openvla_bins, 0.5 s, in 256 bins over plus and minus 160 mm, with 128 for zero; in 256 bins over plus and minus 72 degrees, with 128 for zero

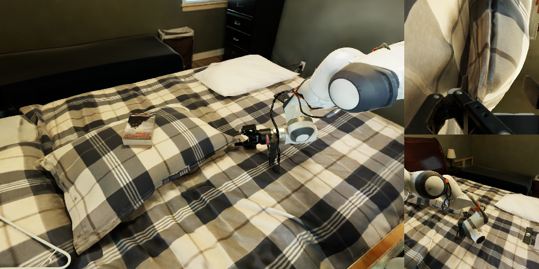R 156 21 919, -98 9 19, -19 -74 -65, 68. Camera 729, 0 -74 -67

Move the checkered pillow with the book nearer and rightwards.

121 129 128 128 128 128 197
